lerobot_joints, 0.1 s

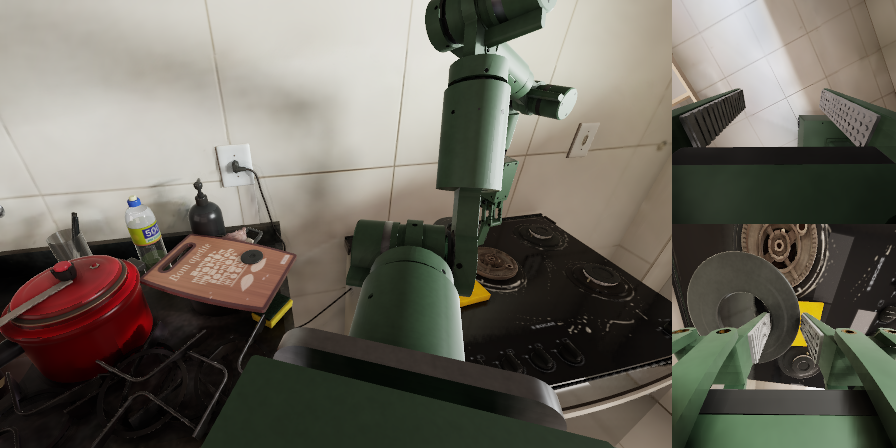R joints 86 61 -37 95 23 66 9, -107 -808 135, 0 0 -100, -59 81 0, 38. L joints -110 -92 106 -137 1 141 -15, 444 436 3, 28 0 -96, 1 -100 1, 85. Torso joints 172. Base. Head -76 31. Camera 66 -52 595, 21 -82 -53, -97 -25 1
{"right_j1.pos": 86.0, "right_j2.pos": 61.0, "right_j3.pos": -37.4, "right_j4.pos": 94.6, "right_j5.pos": 22.6, "right_j6.pos": 65.7, "right_j7.pos": 9.4, "right_grip.pos": 45, "left_j1.pos": -109.9, "left_j2.pos": -91.9, "left_j3.pos": 105.6, "left_j4.pos": -137.1, "left_j5.pos": 1.2, "left_j6.pos": 141.0, "left_j7.pos": -15.5, "left_grip.pos": 100, "t1.pos": 172.2, "forward.pos": 0.0, "left.pos": 0.0, "turn_left.pos": 0.0, "pan.pos": -75.7, "tilt.pos": 31.4}

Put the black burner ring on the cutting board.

{"right_j1.pos": 81.5, "right_j2.pos": 65.9, "right_j3.pos": -28.9, "right_j4.pos": 99.6, "right_j5.pos": 21.4, "right_j6.pos": 64.1, "right_j7.pos": 8.0, "right_grip.pos": 37, "left_j1.pos": -109.9, "left_j2.pos": -92.0, "left_j3.pos": 105.6, "left_j4.pos": -137.1, "left_j5.pos": 1.2, "left_j6.pos": 141.0, "left_j7.pos": -15.5, "left_grip.pos": 100, "t1.pos": 172.2, "forward.pos": 0.0, "left.pos": 0.0, "turn_left.pos": 0.0, "pan.pos": -75.6, "tilt.pos": 31.4}
